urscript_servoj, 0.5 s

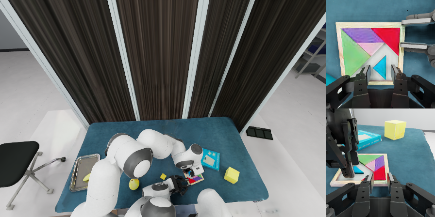R joints -67 -44 137 -154 -18 131 108, 241 -182 25, 30 -88 -37, -95 -32 0, 26. L joints -22 35 -31 -122 31 148 39, 321 -208 26, -2 0 -100, -34 94 1, 38. Camera -47 -15 1090, 69 -1 -72, -2 -100 -1
servoj([-1.1675, -0.7648, 2.3825, -2.6800, -0.3122, 2.2920, 1.8891]) # right
rq_move(177) # right
servoj([-0.3902, 0.6025, -0.5323, -2.1327, 0.5486, 2.5846, 0.6870]) # left
rq_move(142) # left

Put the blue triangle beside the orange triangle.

servoj([-1.2053, -0.8053, 2.4371, -2.6416, -0.2846, 2.3500, 1.8960]) # right
servoj([-0.3992, 0.6061, -0.5238, -2.1283, 0.5805, 2.5877, 0.6609]) # left
